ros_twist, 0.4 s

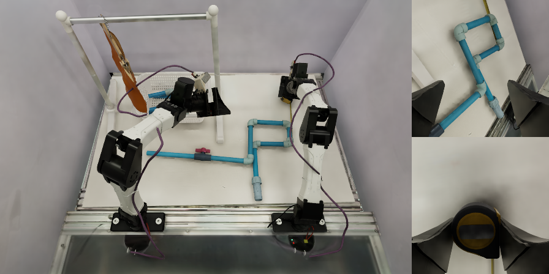R 617 -359 19, 61 -9 -79, -15 -99 0, 54. L 385 -7 202, 40 -81 -43, -41 -57 71, 84. Camera -164 49 967, 49 0 -87, 0 -100 0

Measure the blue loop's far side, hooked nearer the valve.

right_twist: {linear: {x: -0.040, y: -0.022, z: 0.124}, angular: {x: 0.00, y: 0.02, z: -0.40}}
right_gripper: {position: 0.030}
left_twist: {linear: {x: 0.000, y: 0.000, z: 0.000}, angular: {x: 0.00, y: 0.00, z: 0.00}}
left_gripper: {position: 0.085}
